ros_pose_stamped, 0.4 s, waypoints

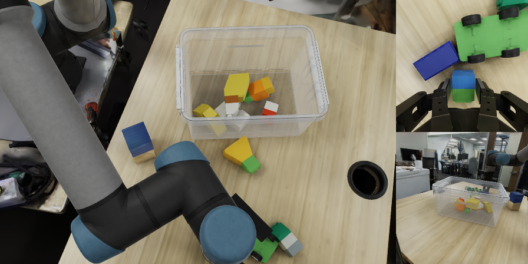R 523 -398 31, 0 1 -100, 80 -60 0, 38. Camera 491 -461 800, -7 38 -92, 99 17 0
pose: {position: {x: 0.5231, y: -0.3983, z: 0.0309}, orientation: {x: -0.895, y: -0.446, z: -0.003, w: 0.003}}
gripper: {position: 0.0377}

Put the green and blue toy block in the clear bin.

pose: {position: {x: 0.5229, y: -0.4000, z: 0.0416}, orientation: {x: -0.896, y: -0.444, z: -0.003, w: 0.003}}
gripper: {position: 0.0000}
